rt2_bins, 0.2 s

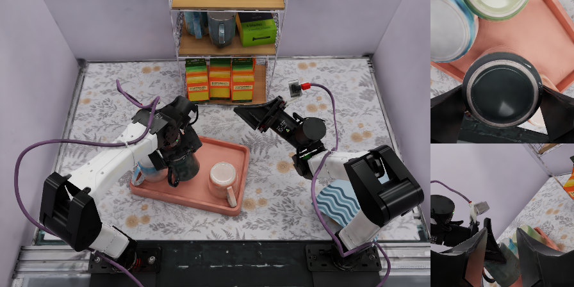R 342 -28 256, 58 76 28, 65 -24 -72, 36. L 259 151 146, 37 8 -93, 49 -87 12, 86. Camera -185 26 975, 50 2 -86, 0 -100 -3

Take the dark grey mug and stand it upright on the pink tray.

0 128 128 128 128 128 128 153 131 125 136 102 136 129 129
